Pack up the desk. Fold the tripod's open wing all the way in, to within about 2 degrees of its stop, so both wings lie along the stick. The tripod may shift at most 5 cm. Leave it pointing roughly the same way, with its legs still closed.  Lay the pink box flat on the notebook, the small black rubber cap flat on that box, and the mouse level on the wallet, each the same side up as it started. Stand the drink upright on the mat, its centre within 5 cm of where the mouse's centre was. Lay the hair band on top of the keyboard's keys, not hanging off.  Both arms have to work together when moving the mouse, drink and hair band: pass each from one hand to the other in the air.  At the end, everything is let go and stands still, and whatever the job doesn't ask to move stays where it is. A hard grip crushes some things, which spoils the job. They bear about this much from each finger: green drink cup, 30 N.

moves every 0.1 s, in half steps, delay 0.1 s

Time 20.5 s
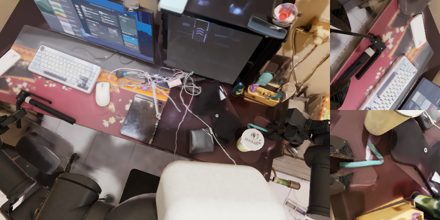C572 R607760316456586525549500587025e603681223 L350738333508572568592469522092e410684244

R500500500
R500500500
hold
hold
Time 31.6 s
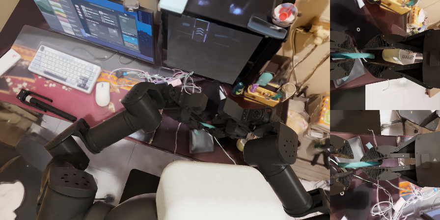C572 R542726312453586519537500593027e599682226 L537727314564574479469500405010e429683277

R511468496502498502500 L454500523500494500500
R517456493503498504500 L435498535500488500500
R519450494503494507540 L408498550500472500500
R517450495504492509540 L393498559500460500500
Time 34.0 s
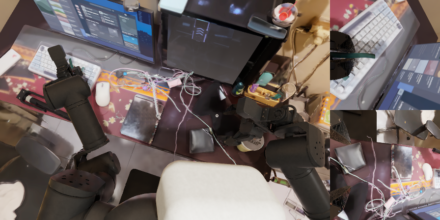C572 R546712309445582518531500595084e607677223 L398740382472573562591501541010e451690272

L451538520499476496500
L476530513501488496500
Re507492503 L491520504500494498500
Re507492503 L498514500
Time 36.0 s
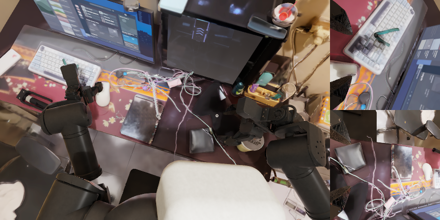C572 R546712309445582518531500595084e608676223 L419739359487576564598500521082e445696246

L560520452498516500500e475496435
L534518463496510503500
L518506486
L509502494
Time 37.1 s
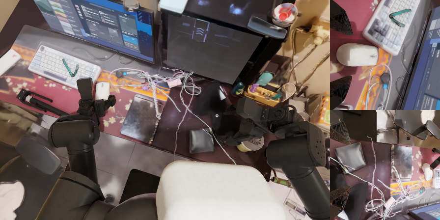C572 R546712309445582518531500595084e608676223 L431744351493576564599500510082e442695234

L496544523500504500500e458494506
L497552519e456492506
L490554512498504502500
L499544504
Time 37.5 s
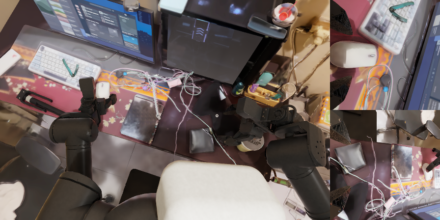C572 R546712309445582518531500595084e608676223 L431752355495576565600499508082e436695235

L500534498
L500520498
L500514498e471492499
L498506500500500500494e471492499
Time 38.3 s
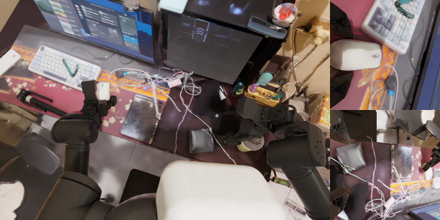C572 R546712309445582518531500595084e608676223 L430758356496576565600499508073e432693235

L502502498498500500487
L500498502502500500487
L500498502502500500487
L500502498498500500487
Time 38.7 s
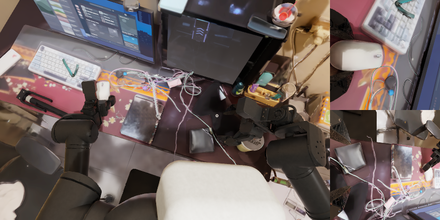C572 R546712309445582518531500595084e608676223 L430758356495576565600499508062e432693235

L500502500498500500494
L500500502500500500494
L500488500500500500494
L500476500500502500504
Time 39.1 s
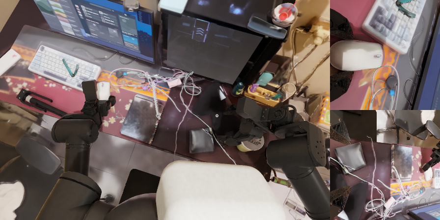C572 R546712309445582518531500595084e608676223 L431759355496577564600499507062e431693236

L510448500502510500500
L520430496502516500500
L544414487502532502500e435478500
L563410480502544502500e415468504
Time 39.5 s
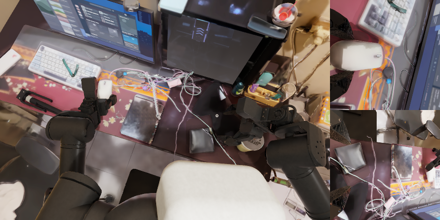C572 R546712309445582518531500595084e608676223 L436749354503577564600498497062e427692236

L583426468503558504500
L604442460503564504500
L615466450501566504500
L622478446500568502500
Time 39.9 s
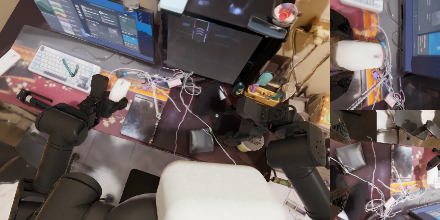C572 R546712309445582518531500595084e608676223 L458734346532575557588499452062e408682240

L625488440498568502500
L623490440499566504500
L626488443500566502500
L626488445502568502500
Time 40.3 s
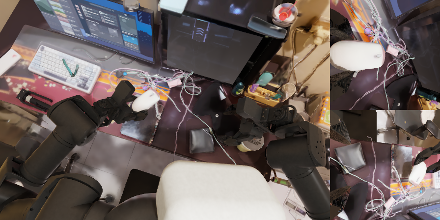C572 R546712309445582518531500595084e608676223 L481731335552576538561498420062e399674250

L622490444502568502500
L622490444500566502500e533492598
L624494448500566502500e557506597
L633496448502566500500
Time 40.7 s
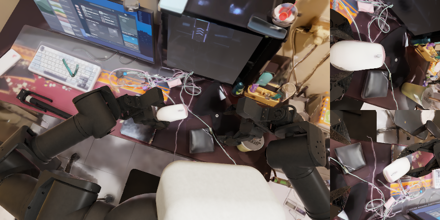C572 R546712309445582518531500595084e608676223 L506729323564576509516499401062e401669269

L616502457502558500500
L601506464500550500500
L569506479500536502500
L548504487500524502500
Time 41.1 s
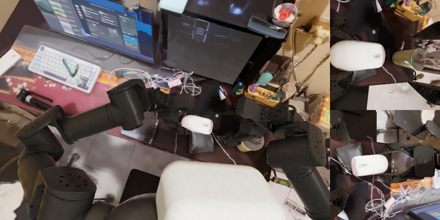C572 R546712309445582518531500595084e608676223 L528730315563576484477499403062e415671284

L522502498500510500500
L509500502
L499500504
hold
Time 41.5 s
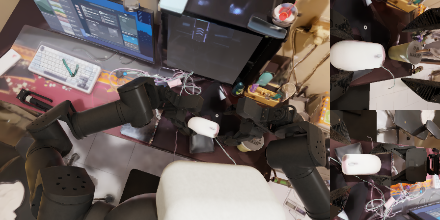C572 R546712309445582518531500595084e608676223 L533730313562576479469499405062e420671288

hold
R494512501
R487522505
R476540504
R470552504498500500500
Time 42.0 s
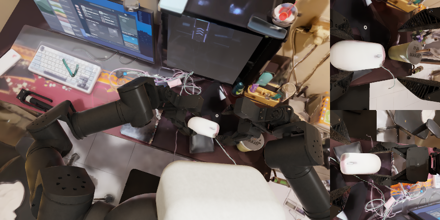C572 R545715310445582519531499595084e607677223 L533730313562576479469499405062e420671288

R470560502
R474558501
R482548499
R487538498
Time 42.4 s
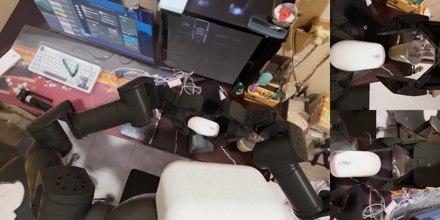C572 R540726311445582518531500595084e603680223 L533730314562576479469499405062e420671288

R494526499
R496518499
R498508500498500500494
R498504498498500500494
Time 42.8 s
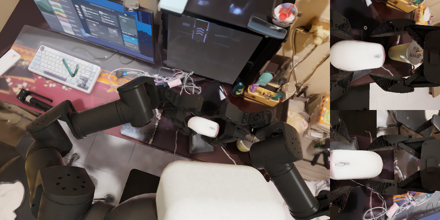C572 R539730312445582518531500595084e602681223 L533730314562576479469499405062e420671288

R498502498500500500487
R498502498500500500487
R498502500500500500487
R498502498500500500487
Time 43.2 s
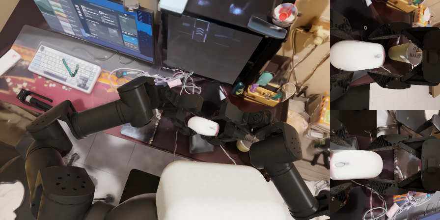C572 R539730312445582518531500595070e601681223 L533730314562576479469499405062e420671288

R500502498500500500487
R500500500500500500487
R500500500500500500487
R500500500500500500494
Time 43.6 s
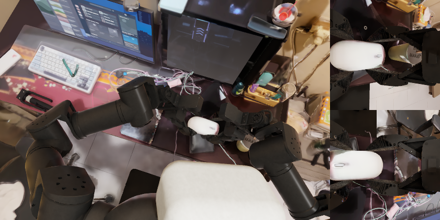C572 R538730311445582518531500595061e601682223 L533730314562576479469499405062e420671288

R500500500500500500494
R500500500500500500494
R500500500500500500504
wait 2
L500500500500500500519
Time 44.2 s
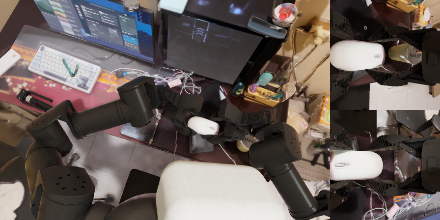C572 R538730311445582518531500595061e601682223 L532730314562576479469499405062e420671288

L500502500500500500519
L500500500500500500516
L500500500500500500507
L498496500
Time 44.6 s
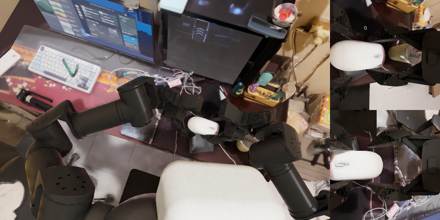C572 R538730311445582518531500595061e601682223 L533730314562576479469499405079e420671288

L494492501
L488480502
L485472505
R501512494500508500500 L480468514502498500500
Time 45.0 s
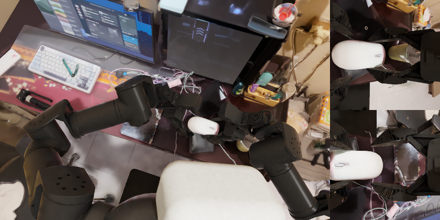C572 R538730311445582518531500595061e601682222 L531727314562576479469499405080e419670288

R502524487500514500500 L477470521502496502500
R499546474498524500500 L475486531500492502494
R500562467500534500500 L475498541500488500494
R497572462498534502500 L473516552500482500487
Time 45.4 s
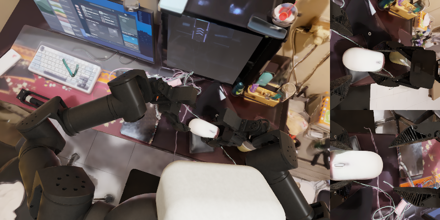C572 R539739308450582528548499588061e597685214 L526723320562576483475499403077e416667288

R497572462498532502500 L472526558500480502487
R499556474498520502500 L473532560500480502487
R497540482498510502500 L475530562500480502487
R504522497 L474532558498478502488
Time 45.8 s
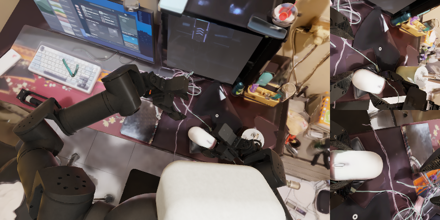C572 R539750303454582535561500580061e591689203 L520728333563577493489500401061e415668287

R500514498 L477530559498478500492e512518490
R500504502500500500520 L475532560498480500500e514520489
R500502500500500500520 L477532559500480500500
R500500500500500500516 L479534559500478502500
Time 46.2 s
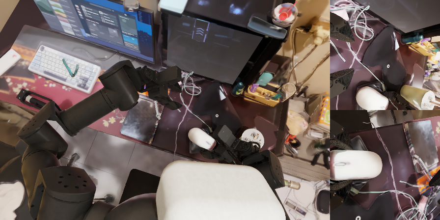C572 R539752303454582535561500579073e590690202 L515734346563578502504500400054e418671286

R500498500500500500507 L481536559498478502500
L489538557498480500500
R500500500 L491538561500480500500
R502490500 L497542558500478502500
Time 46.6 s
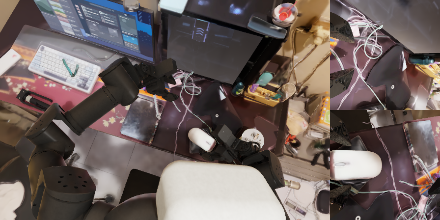C572 R539752303454582535561500579080e590690202 L512742358561578511519500402054e423673287

R502480500 L499544559500478502500
R502452498 L502538551500482500500
R503432495 L498534545500484500500
R501418496 L500524531500488500500
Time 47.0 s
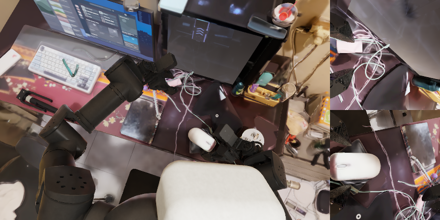C572 R539746302454582534561501579080e591689202 L512749367559579519531500405054e429675288

R500418492 L502516520500492500500
R499434494 L502506510
R497452496e502500510
R500476498e497502505
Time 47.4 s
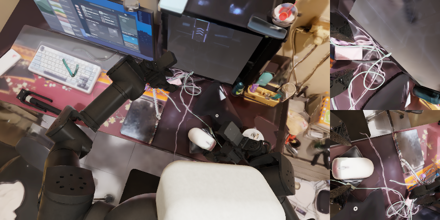C572 R540731300455582535561500579080e594688205 L512752371558579522535500406054e432676289

R496492501
hold
hold
L500504502
L498508502
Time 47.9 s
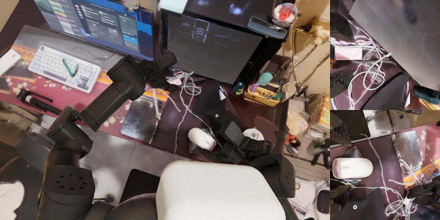C572 R540730300454582535561500579080e594688205 L512752371558579522535500406054e433676289

L498510502498498500500
L498510500
L500510500500496500500
L498510500
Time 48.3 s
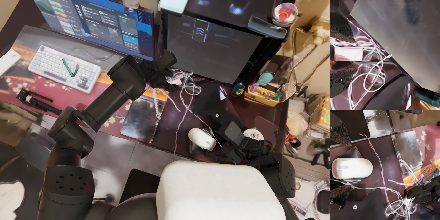C572 R540730300454582535561500579080e594688205 L512753372557579523537500407054e433676289

L499512496
L498512498498498500500
L498514498
L498512500500496500500
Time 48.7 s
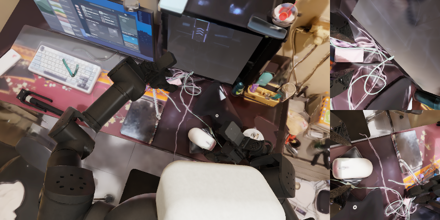C572 R540730300454582535561500579080e594688205 L511755372557579523538500408054e434677288

L498512500
L499512496
L499512496
L498512498
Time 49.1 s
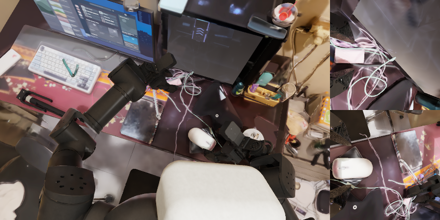C572 R540730300454582535561500579080e594688205 L511756373557578525540500408054e435678288

L499514496
L499512496
L501512496
L499512496
